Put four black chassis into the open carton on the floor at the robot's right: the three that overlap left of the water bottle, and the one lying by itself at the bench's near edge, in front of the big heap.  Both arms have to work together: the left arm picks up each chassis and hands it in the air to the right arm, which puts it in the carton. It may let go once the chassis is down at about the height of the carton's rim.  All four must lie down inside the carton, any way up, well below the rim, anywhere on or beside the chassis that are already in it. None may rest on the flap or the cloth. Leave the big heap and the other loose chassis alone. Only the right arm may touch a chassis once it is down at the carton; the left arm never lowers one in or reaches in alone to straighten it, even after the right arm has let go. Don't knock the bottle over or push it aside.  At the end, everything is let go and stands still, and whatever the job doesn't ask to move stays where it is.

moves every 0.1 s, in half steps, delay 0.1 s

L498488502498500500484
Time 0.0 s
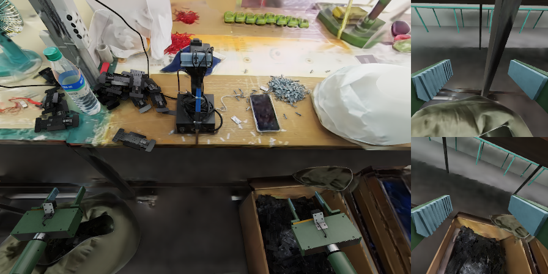C559 R588662291494538592594470518086e620656148 L388673301496535593600499505086e393668153

L494472504494498498484
L488442505488496495495
L482414509484496495500
L477392517482496493500
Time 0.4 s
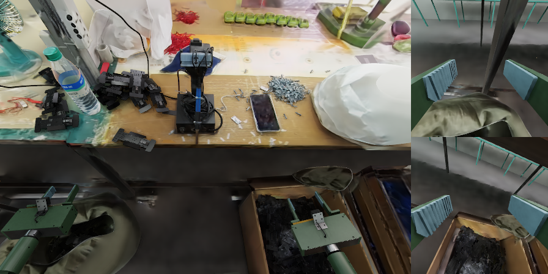C559 R588662291494538592594470518086e620656148 L385664302494545589600498508072e388669166

L475380523478494493500
L476374531478494493500
L478374537478496493500
L478378547478496493500
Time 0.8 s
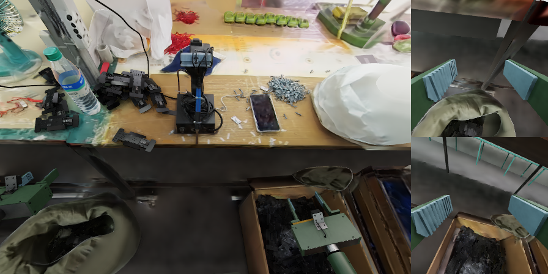C559 R588662291494538592594470518086e620656148 L380640307494561579599494513072e378664204

L479380555478496493500
L482390571478494493500
L484402581476494491500
L489428596475494489500
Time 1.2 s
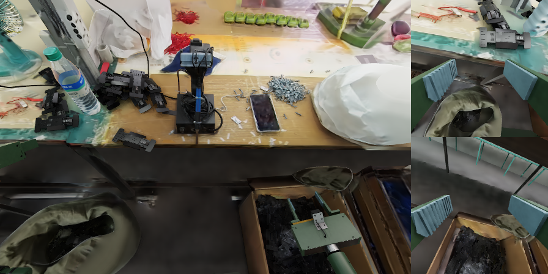C559 R588662291494538592594470518086e620656148 L375619322494575566598492519072e372642243

L495444608475492489500e495378600
L503472610473492489500e496388578
L505494608472494491500
L508500590480494491500
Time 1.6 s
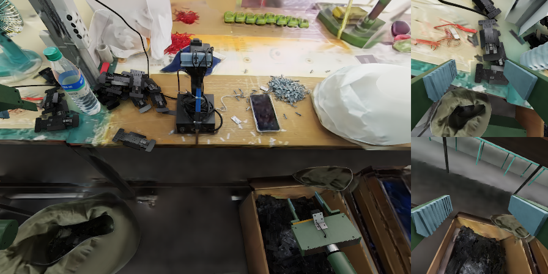C559 R588662291494538592594470518086e620656148 L373614345496588547595489529072e372620262

L510508573484496491500
L510504547490498496500
L509500526494498498500
L507500512
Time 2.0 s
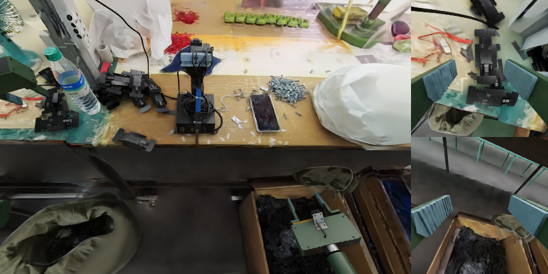C559 R588662291494538592594470518086e620656148 L374616356498592539594488532072e374609269

L506496502
L506496500
L506496500
L506498500
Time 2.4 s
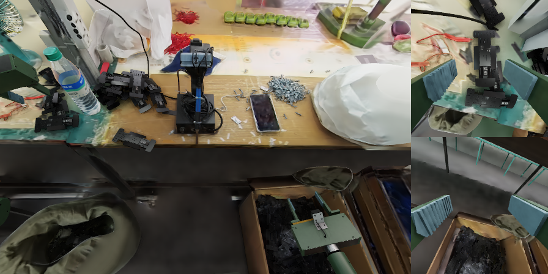C559 R588662291494538592594470518086e620656148 L374616357498592539594488533072e375607269

L506498500
L504498500
hold
hold
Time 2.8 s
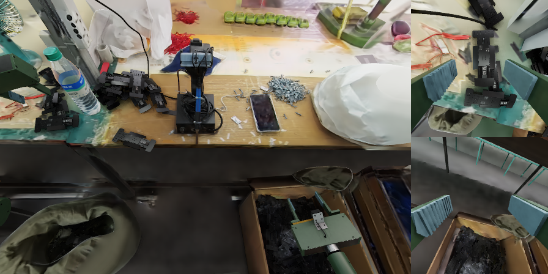C559 R588662291494538592594470518086e620656148 L374616357498592539594488532072e375607269

hold
hold
hold
hold
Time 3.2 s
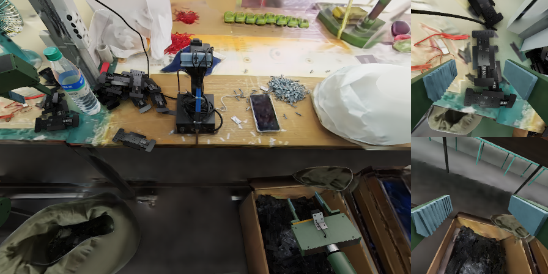C559 R588662291494538592594470518086e620656148 L374616357498592539594488532072e375607269

hold
hold
hold
hold
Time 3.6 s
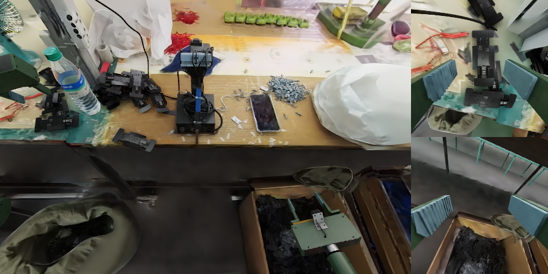C559 R588662291494538592594470518086e620656148 L374616357498592539594488532072e375607269

hold
hold
hold
hold
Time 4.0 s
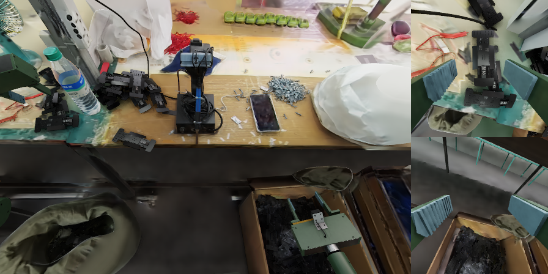C559 R588662291494538592594470518086e620656148 L374616357498592539594488532072e375607269

hold
hold
hold
hold
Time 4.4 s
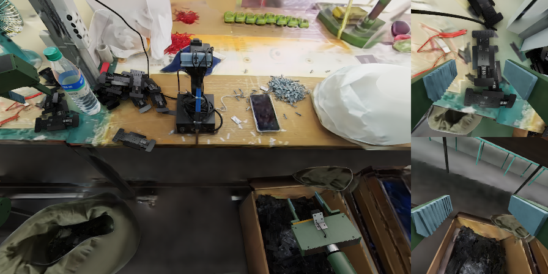C559 R588662291494538592594470518086e620656148 L374616357498592539594488532072e375607269

hold
hold
hold
hold
